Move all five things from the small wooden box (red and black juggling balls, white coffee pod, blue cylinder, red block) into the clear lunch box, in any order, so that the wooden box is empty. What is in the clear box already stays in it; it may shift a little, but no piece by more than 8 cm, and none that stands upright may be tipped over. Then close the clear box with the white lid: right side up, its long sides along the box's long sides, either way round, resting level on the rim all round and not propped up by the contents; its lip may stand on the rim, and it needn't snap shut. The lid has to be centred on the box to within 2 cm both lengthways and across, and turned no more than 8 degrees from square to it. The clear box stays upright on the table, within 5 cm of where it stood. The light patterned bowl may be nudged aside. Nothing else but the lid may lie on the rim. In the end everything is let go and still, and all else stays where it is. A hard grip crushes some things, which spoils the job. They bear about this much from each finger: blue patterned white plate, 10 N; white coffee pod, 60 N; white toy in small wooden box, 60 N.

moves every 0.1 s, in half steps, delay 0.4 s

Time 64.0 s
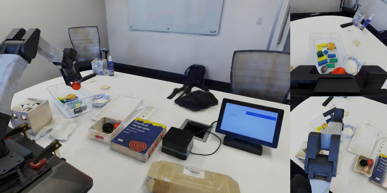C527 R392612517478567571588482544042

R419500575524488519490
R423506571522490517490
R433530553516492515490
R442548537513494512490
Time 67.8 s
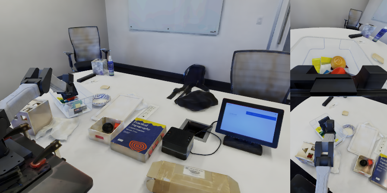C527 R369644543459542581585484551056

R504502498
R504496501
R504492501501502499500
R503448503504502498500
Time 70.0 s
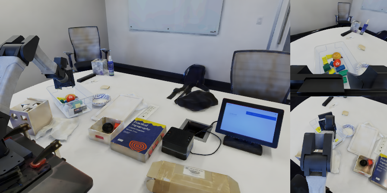C527 R377619520475551582595497530062

R569438460508532515500
R571446454505534515500
R564450456505532515500
R570450452505534515500
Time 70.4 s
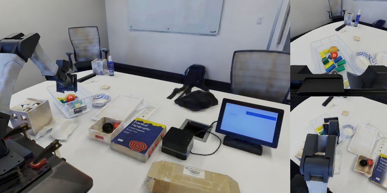C527 R385621511483555582598506517062

R572450449505534515500
R564450453505530512500
R567450453505532512500
R568452448502534513500
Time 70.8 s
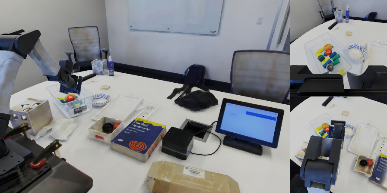C527 R394620503491558581599514501062

R564458444502532513500
R568464437498534514500
R569470430495534514500
R560474430494532513500
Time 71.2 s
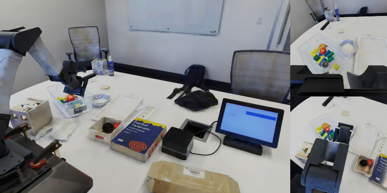C527 R403619495499560580597520486062

R561476426492532515500
R561478423491532516500
R557480428492530515500
R558482423492532515500
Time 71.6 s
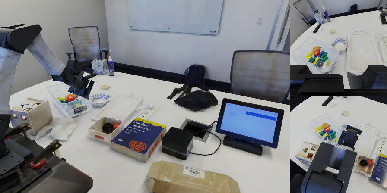C527 R413617487508562578592525470062

R557482422492532517500
R555484421492532517500
R558482420492532517500
R557484419492532517500
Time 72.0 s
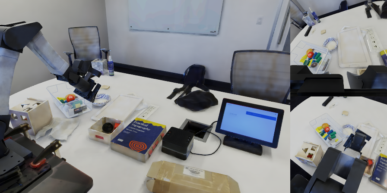C527 R423617478515567573584530455062

R553484421492530517500
R552482418492532517500
R553480421494532516500
R551474428495530514500
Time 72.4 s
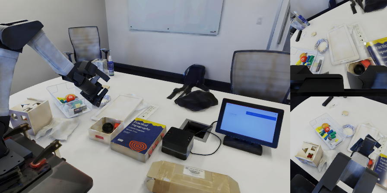C527 R434617468521572566573533440062

R538490446495526514500
R526502462495520512500
R517510478496516510500
R512516484498512509500
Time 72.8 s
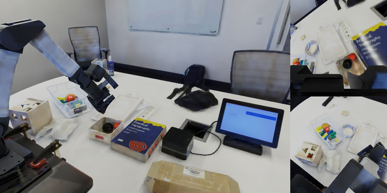C527 R443619456525578557559534427062

R511524488497510506500
R511522494499508504500
R513516501500508500500
R517508508503506497500
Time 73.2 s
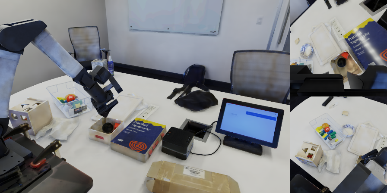C527 R447621451526581552551535421062

R521502513505506494500
R522500517507506493500
R524500519507506493500
R525498517508506491500
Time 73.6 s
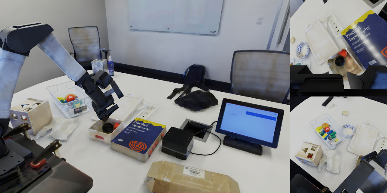C527 R446626450524584549547534419062

R523492516508504491500
R521488513508504491500
R518486513508504494500
R516486512508504494500
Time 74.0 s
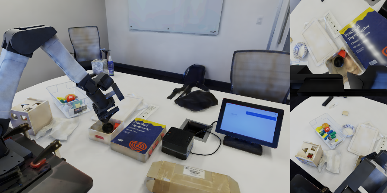C527 R447629450524584548546533418062

R516486512508504494500
R513488509505502494500
R512490505
R507494501
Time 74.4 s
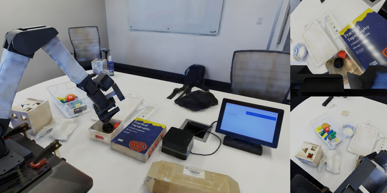C527 R448629451525584548546534418062

R504494501
R501494501
R500496500
R500496500
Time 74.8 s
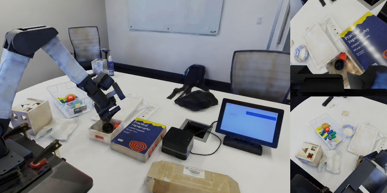C527 R449628452527582550546534418062

R500496500
R500496500
R500496500
R500496500
R500496500
R500496500
R500496500
R502514504500500500512
R502532507500500500512
R502546513500500500506
R501560514
R495564512
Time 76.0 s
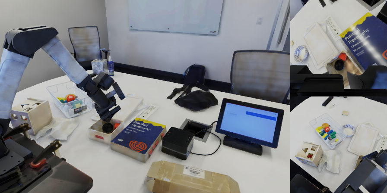C527 R449628452528582550546534418065

R491556513
R491546516
R494542516
R495544514
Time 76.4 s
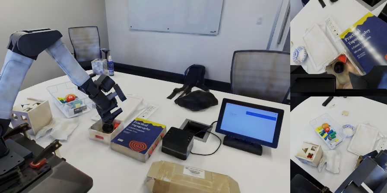C527 R451632453529581550546534418074

R492546512
R491548510
R488548511
R489548512
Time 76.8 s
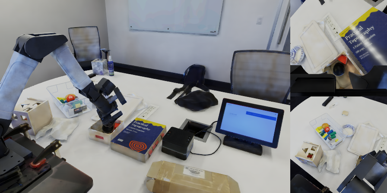C527 R451636455529581550546534418074

R488548511
R489546509
R488544508
R489542506
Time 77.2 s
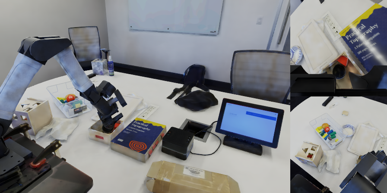C527 R451640457529581550546535418074

R489542506
R488542505
R488542505
R486538501
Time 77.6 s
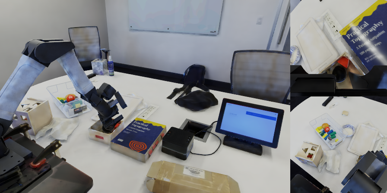C527 R451643458529581551546535418074

R486532501
R487528499
R486528498
R486528498
